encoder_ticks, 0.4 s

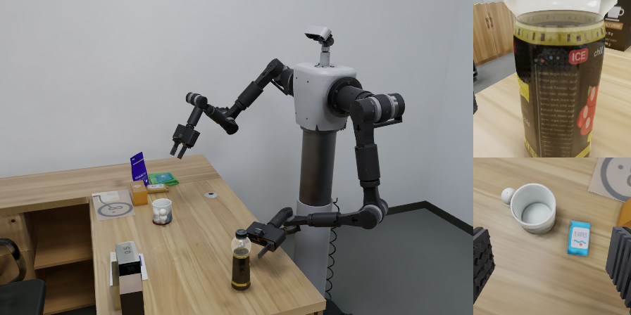R joints -50 75 66 -98 26 93 10, 648 -214 304, 53 19 -83, 33 -95 0, 58. L joints -85 -77 143 -86 79 86 -107, 522 426 123, 81 58 -14, 58 -81 0, 80. Camera 1035 1673 983, -32 -88 -34, -94 35 0
1474,2904,2801,933,2345,3108,2163,58,1084,1176,3675,1072,2943,3030,825,80

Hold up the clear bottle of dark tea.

1468,2903,2800,930,2343,3103,2165,58,1065,1183,3661,1095,2930,3010,810,80
